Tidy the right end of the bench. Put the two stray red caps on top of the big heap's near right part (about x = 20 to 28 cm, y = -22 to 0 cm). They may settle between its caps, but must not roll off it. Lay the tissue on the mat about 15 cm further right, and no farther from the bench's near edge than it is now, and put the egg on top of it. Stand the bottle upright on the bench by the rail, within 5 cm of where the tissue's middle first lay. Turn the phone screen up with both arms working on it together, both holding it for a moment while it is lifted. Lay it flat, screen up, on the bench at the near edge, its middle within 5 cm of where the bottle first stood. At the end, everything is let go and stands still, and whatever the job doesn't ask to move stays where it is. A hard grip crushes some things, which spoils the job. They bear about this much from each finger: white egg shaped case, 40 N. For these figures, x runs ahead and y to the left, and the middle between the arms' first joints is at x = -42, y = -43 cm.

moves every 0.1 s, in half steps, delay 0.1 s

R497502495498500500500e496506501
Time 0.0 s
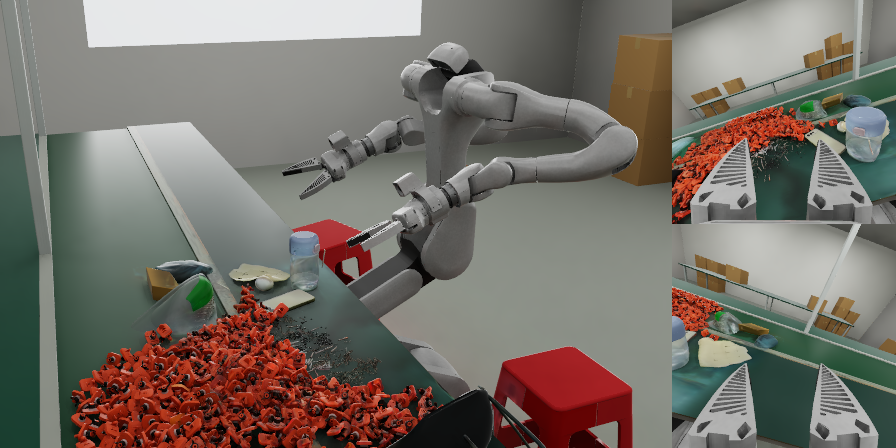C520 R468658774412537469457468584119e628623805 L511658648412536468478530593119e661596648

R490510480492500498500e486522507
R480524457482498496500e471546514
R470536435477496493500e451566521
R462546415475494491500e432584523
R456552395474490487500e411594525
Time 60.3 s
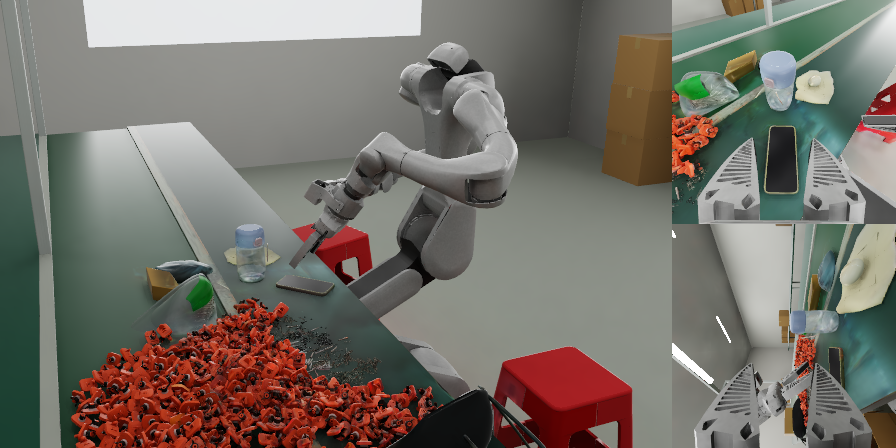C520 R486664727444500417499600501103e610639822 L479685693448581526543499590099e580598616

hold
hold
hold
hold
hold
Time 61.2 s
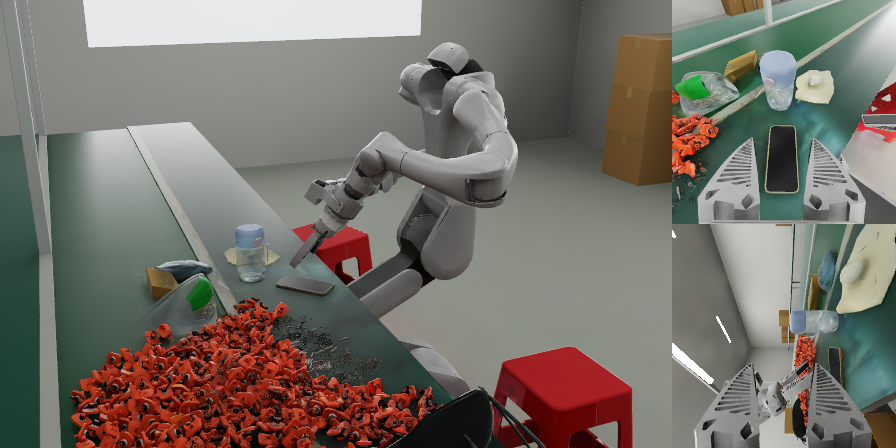C520 R486664727444500417499600501103e610639822 L479685693448581526543499590099e580598616

done
